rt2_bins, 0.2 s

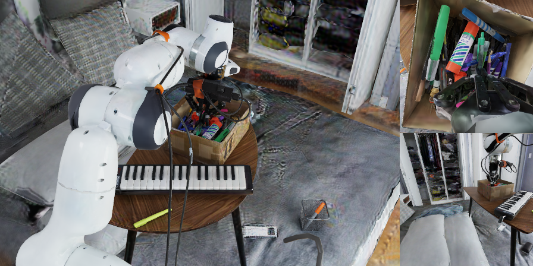R 670 50 82, -12 10 -99, -27 95 13, 8. Camera -334 -449 980, 68 34 -65, 45 -89 0

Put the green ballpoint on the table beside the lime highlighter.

0 128 128 128 128 128 128 254
